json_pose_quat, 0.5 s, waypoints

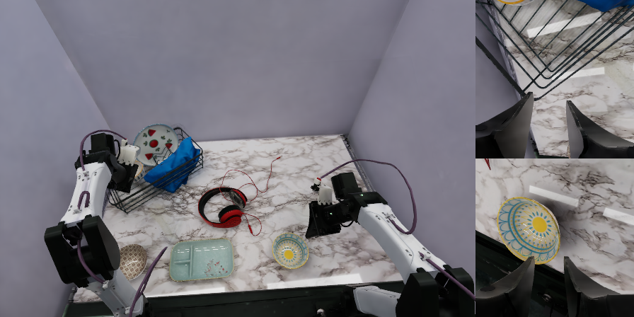R 215 -225 119, 26 44 -86, 21 -89 -40, 34. L 398 413 176, 46 10 -88, -20 -96 -21, 35. Camera -119 30 881, 66 -3 -75, -6 -100 -2
{"right": {"position": [0.215, -0.225, 0.119], "rotation": [0.220, -0.961, -0.072, -0.153], "gripper": 0.034}, "left": {"position": [0.398, 0.413, 0.176], "rotation": [0.079, -0.962, 0.124, -0.229], "gripper": 0.035}}

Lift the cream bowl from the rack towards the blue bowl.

{"right": {"position": [0.213, -0.226, 0.118], "rotation": [0.217, -0.962, -0.071, -0.148]}, "left": {"position": [0.482, 0.421, 0.166], "rotation": [-0.079, -0.840, 0.416, -0.340], "gripper": 0.036}}
